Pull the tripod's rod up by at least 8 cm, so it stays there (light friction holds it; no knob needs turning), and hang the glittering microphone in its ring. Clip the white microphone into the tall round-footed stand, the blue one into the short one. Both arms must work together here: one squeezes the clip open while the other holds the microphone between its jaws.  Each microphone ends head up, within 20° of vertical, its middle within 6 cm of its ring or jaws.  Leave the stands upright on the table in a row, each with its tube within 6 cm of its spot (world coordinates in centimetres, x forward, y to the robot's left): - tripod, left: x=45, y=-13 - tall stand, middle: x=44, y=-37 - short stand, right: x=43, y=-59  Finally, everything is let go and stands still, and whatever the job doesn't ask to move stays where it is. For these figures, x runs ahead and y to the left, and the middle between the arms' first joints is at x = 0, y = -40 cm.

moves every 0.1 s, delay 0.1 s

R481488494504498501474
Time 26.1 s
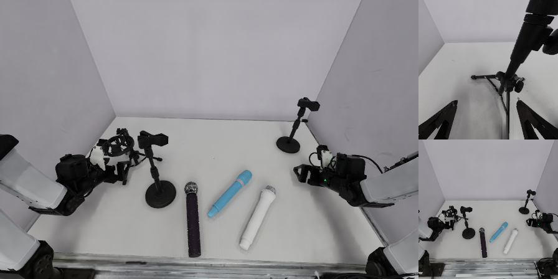C541 R602641366488558580402482498096 L418633368520534592598496481096

R462476488508496502474
R446464484513494504483
R441452486517495505500
R452454491516498506500
R461462492514501505500
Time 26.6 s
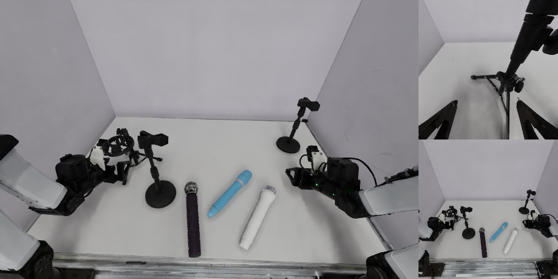C541 R584634360478551583403481486071 L418633368520534592598496481096

R467468493511502505500
R481478496508503504500
R479479495508503504500
R476478494508502504500
R465476491509500505500
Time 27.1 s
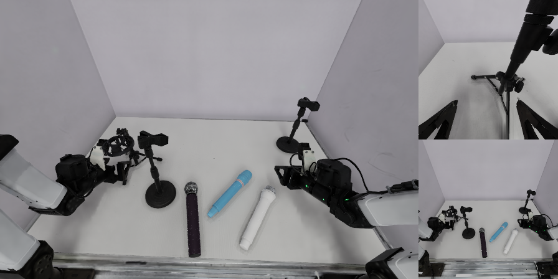C541 R571626356473542587404480480071 L418633368520535592598496481096

R474477494508501505500
R476477496508502505500
R473476497508503506500
R462473494508500506500
R471474499508501506500
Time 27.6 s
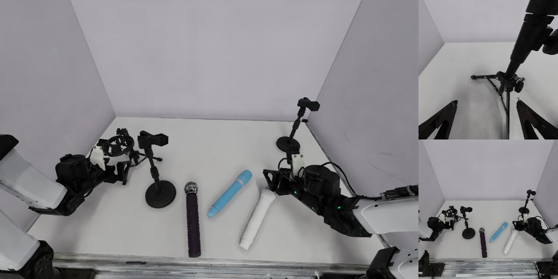C541 R558623350468538587406480474071 L418633368519535592598496481096

R471476500507502506500
R469480498506502506500
R458481494505500506500
R468481497505501506500
R470481498505502507500
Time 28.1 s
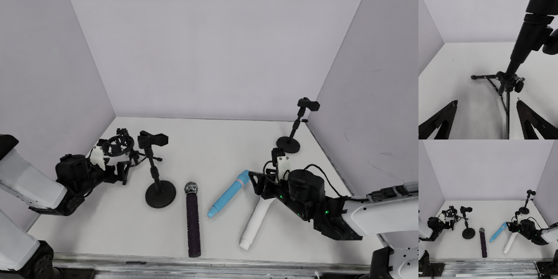C541 R546620347463535586407479468071 L418633368519535592598496481096

R468483497505502507500
R458484493504500507500
R467484496504501507500
R468483497504501506500
R467485497504502506500
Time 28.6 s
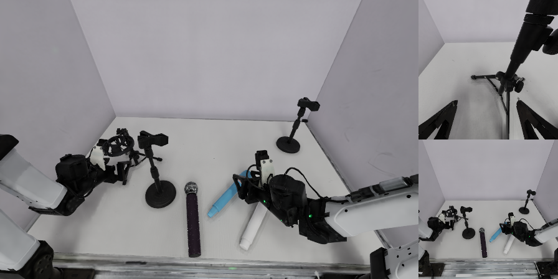C541 R531619342458532585409478464071 L418633368519535592598496481096

R457487493504500505500
R466488495503500505500
R467489496504501505500
R466490497504501505500
R456491494505500504500
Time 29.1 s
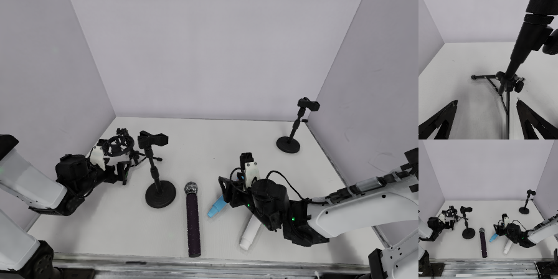C541 R520618340455530584411478461071 L418633368519535592598496481096

R465491494504500504500
R467491496505501503500
R465493497505502502500
R456495496506501501500
R466495495505500501500
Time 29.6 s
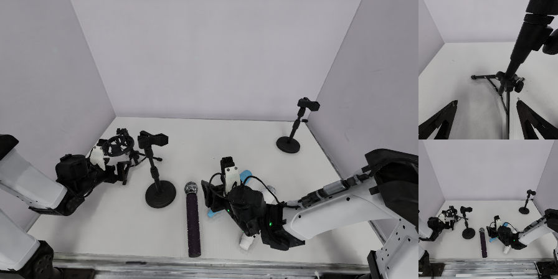C541 R504620337453527584412479457071 L418633368519535592598496481096

R468497496506501499500
R467498498507501498500
R456500498508501497500
R466500497506500498500
R468501497507501496500
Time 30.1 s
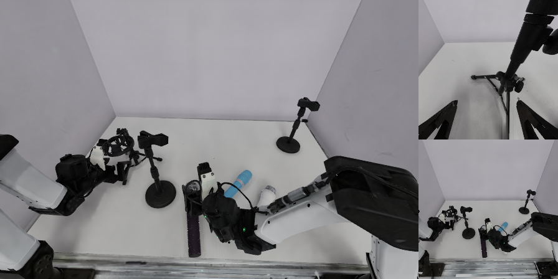C541 R491622335452524584412484455071 L418633368519535592598496481096

R468502499508502495500
R461504499508502495500
R468505497507501495500
R475505497506501495500
R479503498505501495500
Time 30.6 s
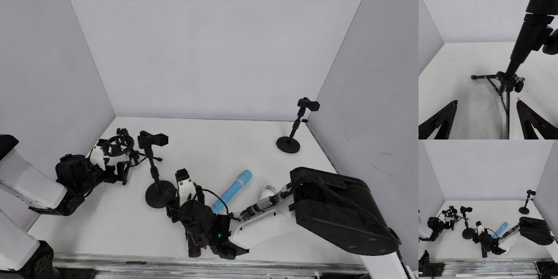C541 R477627334452521585412492452071 L418633368519535592598496481096

R478502499505501495500
R480502498504501495500
R484503497504501495500
R487503497503501496500
R489503497503501496500
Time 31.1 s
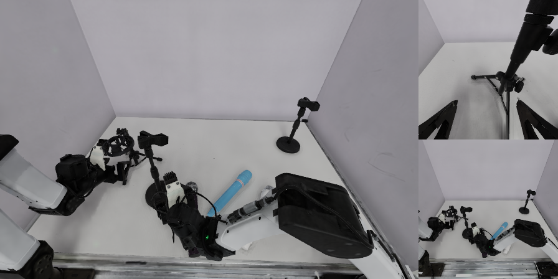C541 R470628334452519586412497452071 L418633368519535592598496481096

R489502497503501497500
R489502497503501497500
R489501497503501497500
R492500497502501498500
R494499497
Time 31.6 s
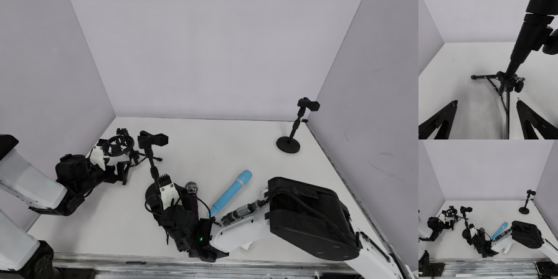C541 R466630334452518586413501452071 L418633368519535592598496481096

R496498497
R497498498
R497499498
R497499497
R497499497
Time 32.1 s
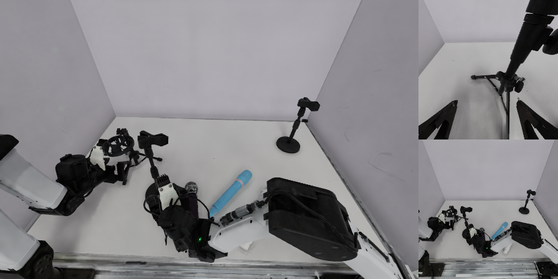C541 R466630334453518586412501452071 L418633368519535592598496481096

R498500498
hold
hold
hold
hold
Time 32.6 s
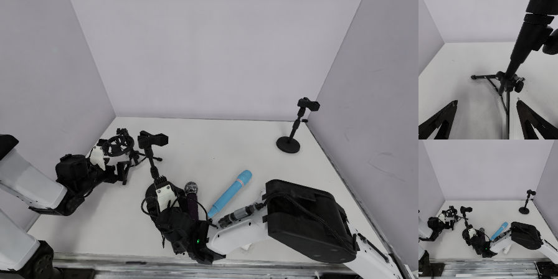C541 R465630333453518587412502452071 L418633368519535592598496481096

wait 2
R495500511
R490500520
R486501528
R486503533
R489505531
R491506525
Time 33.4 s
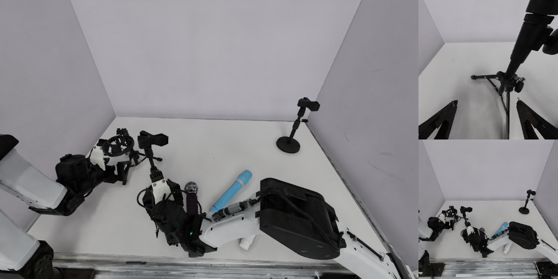C541 R461629340454516588411501454071 L418633368519535592598496481096

R492506515499498498500
R493505509499498498500
R495503506
R497502506
R499502506500498499460
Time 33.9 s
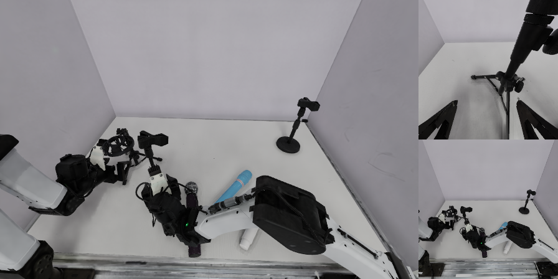C541 R458631344455517588411503454071 L418633368519535592598496481096

R499501506500498500460
R499501506500498500460
R500501506499498501468
R500500505499499501475
R500500505500499501485
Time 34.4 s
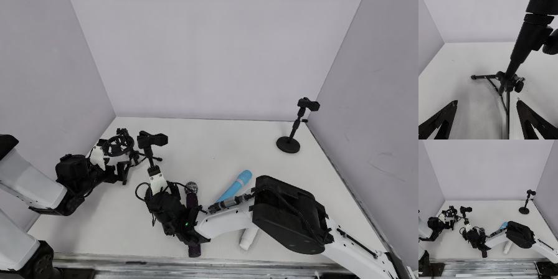C541 R458631345454518587412503453017 L418633368519535592598496481096

R501500504500500500485
R501500503500500500485
R502481501
R502463500
R503445500
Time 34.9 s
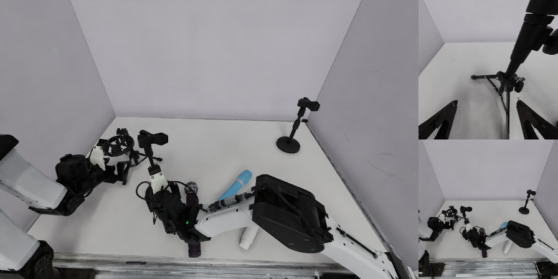C541 R457631345453518586412502452017 L418633368519535592598496481096

R504428499
R513420508
R511423508503501507490
R507425507504501512490
R502428504505502515490
